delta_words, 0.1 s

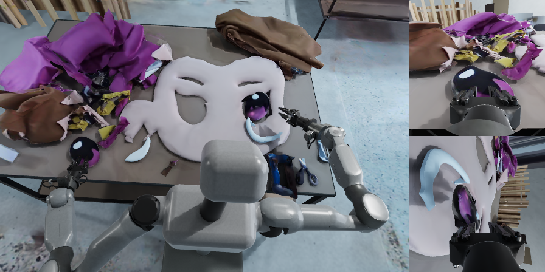R 427 1064 749, -56 38 74, -23 -92 31, 34. L -600 1174 524, -6 40 91, 100 0 6, 31. Camera 1196, 2 87 49, 100 -2 0

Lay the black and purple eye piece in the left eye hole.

R tipaway 0 open 1 L down 2 tipaway 0 close 1
